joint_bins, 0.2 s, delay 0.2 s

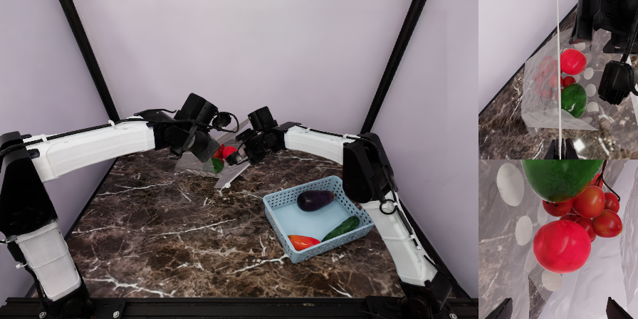R joints 42 139 122 -26 -1 -97, 512 0 122, 57 46 -67, 46 50 74, 76. L joints -45 101 92 -37 -25 13, 391 112 236, 74 -14 -66, -54 -71 -45, 1. Camera -180 8 658, 77 1 -64, 0 -100 -1

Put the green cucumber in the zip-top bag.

127 108 115 115 129 129 206 128 128 128 128 128 128 0
